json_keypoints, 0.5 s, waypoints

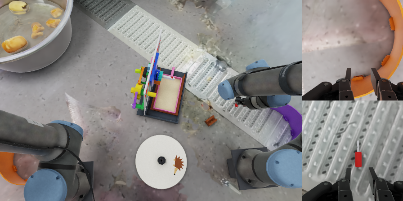R 316 -454 72, 24 -10 -97, -37 -93 0, 28. L 184 686 147, -4 -26 -96, -22 94 -25, 31. Camera 43 84 973, 34 -6 -94, -8 -100 3
{"right": {"points": [287.1, -442.9, 187.7, 325.2, -432.0, 71.9, 307.3, -476.9, 71.9]}, "left": {"points": [188.8, 717.4, 263.1, 178.3, 710.4, 141.0, 189.6, 661.9, 153.6]}}

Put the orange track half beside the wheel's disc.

{"right": {"points": [287.1, -442.9, 187.8, 325.3, -432.0, 72.0, 307.3, -477.0, 72.0]}, "left": {"points": [137.2, 742.1, 248.6, 136.3, 767.0, 128.5, 138.3, 716.2, 128.7]}}
